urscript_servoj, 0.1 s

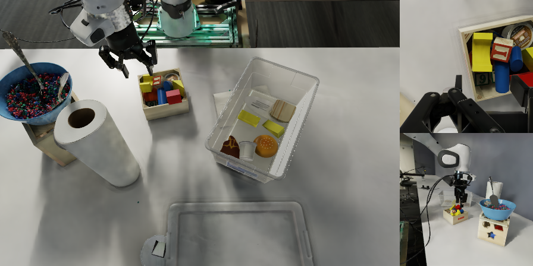R joints -24 -13 12 -142 10 128 -20, 439 -70 133, 0 9 -100, -4 99 9, 63. Camera 918 110 670, -48 -2 -88, -1 100 -1
servoj([-0.4181, -0.2291, 0.2172, -2.4740, 0.1767, 2.2353, -0.3428])
rq_move(70)

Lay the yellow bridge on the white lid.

servoj([-0.4172, -0.2263, 0.2193, -2.4752, 0.1780, 2.2390, -0.3388])
rq_move(75)
